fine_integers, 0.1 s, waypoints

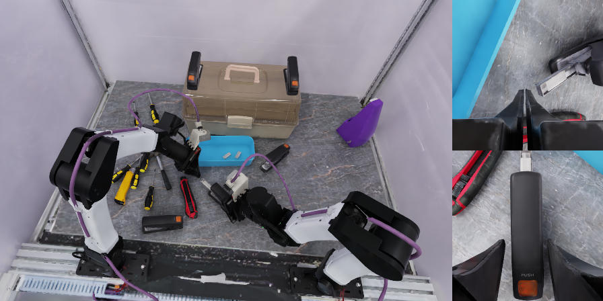R 212 -11 48, 55 70 -46, 78 -62 -1, 47. L 308 98 45, 4 -71 -70, -75 -48 45, 0. Camera -127 -19 854, 55 3 -83, 7 -100 1
21195,-1139,4826,-21163,-10120,-12869,4714,30840,9770,4498,21881,-9730,4594,0

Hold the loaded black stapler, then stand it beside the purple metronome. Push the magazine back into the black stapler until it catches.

21412,-1206,4847,-21071,-10267,-12945,4735,31096,9622,4700,21847,-9788,4732,0
